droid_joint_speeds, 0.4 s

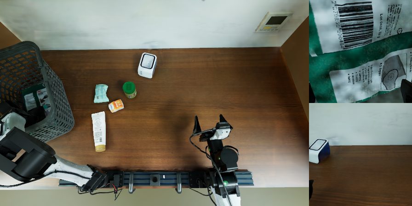R joints 4 1 1 -5 0 4, 244 -227 186, 99 9 -7, 9 -99 -6, 100. L joints 51 110 75 -40 7 -62, 270 558 58, 26 13 -96, 89 36 29, 92. Camera 49 -7 860, 37 1 -93, 0 -100 -2

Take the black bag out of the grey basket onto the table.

[0.00, 0.00, 0.00, 0.00, 0.00, 0.00, 0.01, 0.03, -0.23, 0.02, -0.02, 0.13, -0.02, 0.08]
